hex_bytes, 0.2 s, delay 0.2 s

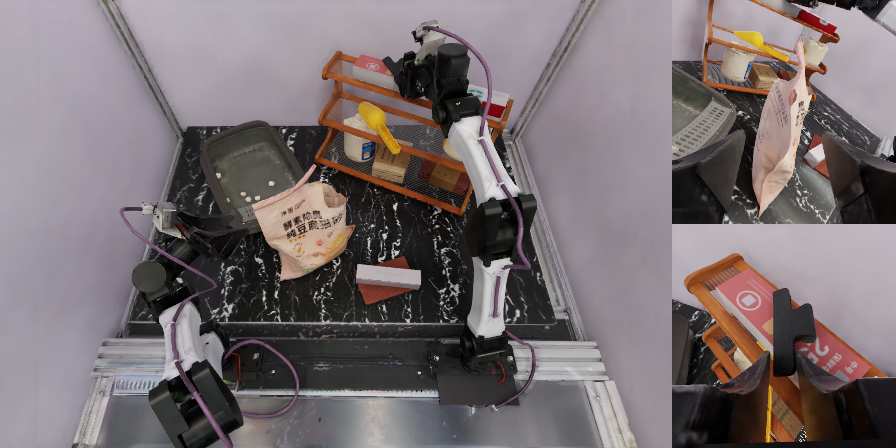R 155 603 778, -40 19 90, 91 0 40, 20. L -237 684 406, 67 -18 72, 62 -41 -67, 74. Camera 948, -2 86 51, 100 2 0

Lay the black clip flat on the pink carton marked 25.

80D7F27F780C7FF7FF8F88008008008008008001F3
